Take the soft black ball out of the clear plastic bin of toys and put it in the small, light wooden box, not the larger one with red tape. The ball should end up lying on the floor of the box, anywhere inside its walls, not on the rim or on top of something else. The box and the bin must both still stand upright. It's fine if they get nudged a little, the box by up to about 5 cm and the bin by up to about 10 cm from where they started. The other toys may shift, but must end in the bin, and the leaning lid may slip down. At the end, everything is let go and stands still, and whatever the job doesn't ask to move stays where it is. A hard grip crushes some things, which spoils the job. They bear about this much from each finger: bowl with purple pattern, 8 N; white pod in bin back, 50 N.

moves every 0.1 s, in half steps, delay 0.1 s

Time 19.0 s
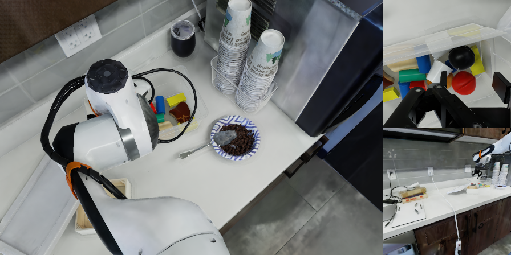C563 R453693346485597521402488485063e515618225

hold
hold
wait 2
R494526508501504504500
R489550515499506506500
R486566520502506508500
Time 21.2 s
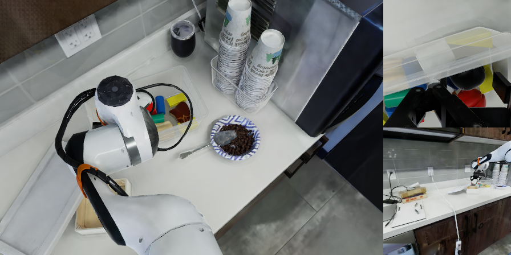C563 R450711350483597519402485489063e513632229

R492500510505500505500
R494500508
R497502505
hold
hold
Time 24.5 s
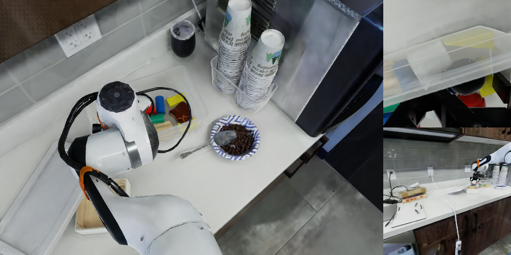C563 R448715351481596521402483488063e513635230

R493540516
R494538512
R494536510
R496532509498502500460
R496526509500502500460
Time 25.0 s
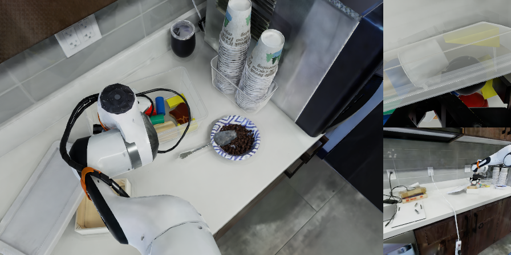C563 R448718352481596522402483488061e513638231

R495522507500502500460
R496516509500502500460
R496516509500502500460
R496516509500502500460
R495516507500502500460
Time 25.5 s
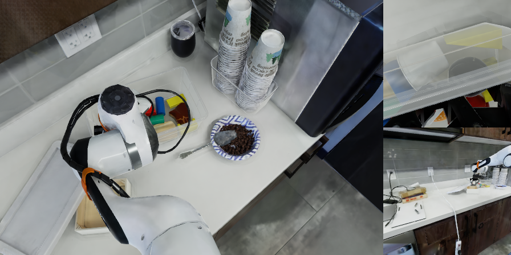C563 R448719352481596521402483488045e513640231

R495512507
R495506507
R497504507
R497504505
R499504504
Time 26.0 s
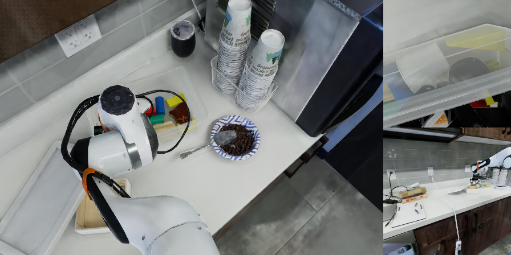C563 R447720353481596521402483488045e513642232

R499504504
R499504504
R499504504
R499504504
R499504504
R499504504
R499504504
R499504504
R499504504
R499504504
R499504504
R499504504
R499504504500502502523
R499504504500502502523
R499504504500502502523
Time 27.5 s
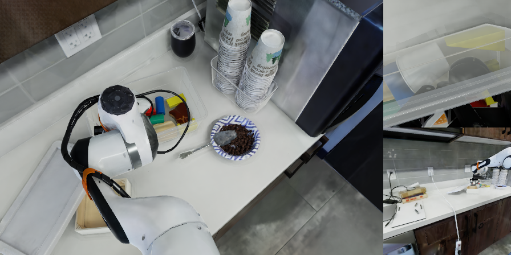C563 R447721353481596521402483488050e513642232

R499502504500502502517
R497496505500502502509
R491484506
R491484504
R493484504
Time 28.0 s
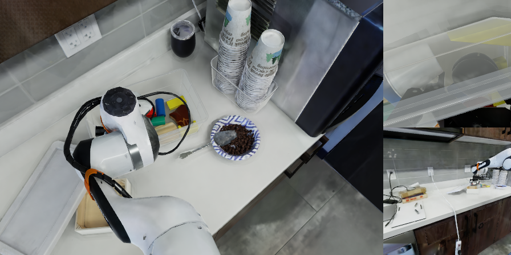C563 R448723353481596521402483489068e513644232

R494484501
R496488499
R497492497
R499496496
R499498496
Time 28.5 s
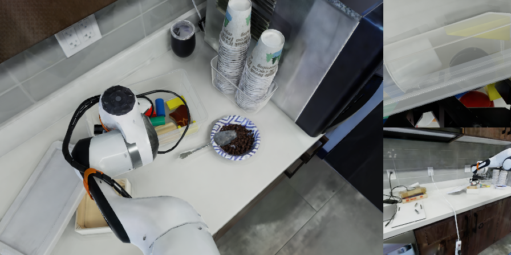C563 R447721354481596522402483489068e513644232

hold
hold
hold
R499504494500486500500
R498506492498472500500
R497512488498466502500
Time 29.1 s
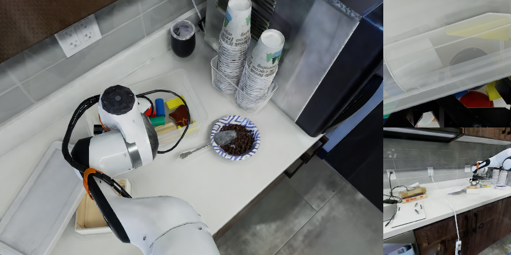C563 R447721353480596520402483486068e513644232

R498514490498466502500
R500518492500468502500
R499516494500476502500
R500512498500484502500
R500510500500488502500
